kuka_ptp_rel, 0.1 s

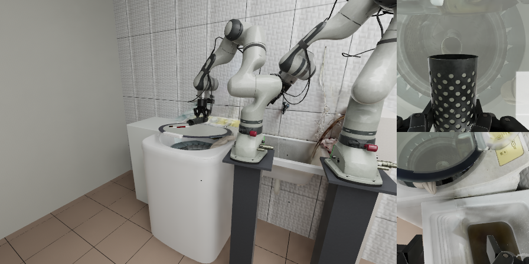R joints 74 -16 -25 -156 32 169 -55, 323 164 315, 16 50 -85, 95 -30 0, 80. L joints 18 23 33 -128 -9 143 62, 314 643 159, -13 1 -99, -11 -99 1, 50. Camera -951 78 513, 86 40 -31, 42 -91 -1

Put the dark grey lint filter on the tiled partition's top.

R: GRIP(79.9)
L: PTP_REL {A1 -1.74, A2 -1.81, A3 0.82, A4 -1.57, A5 0.60, A6 -0.18, A7 -4.25}
L: GRIP(10.5)
